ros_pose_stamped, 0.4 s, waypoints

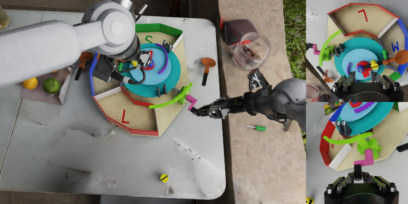R 417 -165 71, 4 75 -66, 72 -49 -50, 19. L 509 25 234, 32 -13 -94, 39 92 1, 33. Camera 122 -27 896, 37 1 -93, 4 -100 0
right_pose: {position: {x: 0.4174, y: -0.1649, z: 0.0710}, orientation: {x: -0.843, y: -0.346, z: -0.179, w: 0.371}}
right_gripper: {position: 0.0189}
left_pose: {position: {x: 0.5090, y: 0.0251, z: 0.2335}, orientation: {x: 0.198, y: 0.964, z: -0.033, w: 0.172}}
left_gripper: {position: 0.0335}

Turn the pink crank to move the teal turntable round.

right_pose: {position: {x: 0.4194, y: -0.1659, z: 0.0488}, orientation: {x: -0.843, y: -0.346, z: -0.177, w: 0.371}}
right_gripper: {position: 0.0000}
left_pose: {position: {x: 0.5089, y: 0.0251, z: 0.2334}, orientation: {x: 0.198, y: 0.964, z: -0.033, w: 0.172}}
left_gripper: {position: 0.0330}
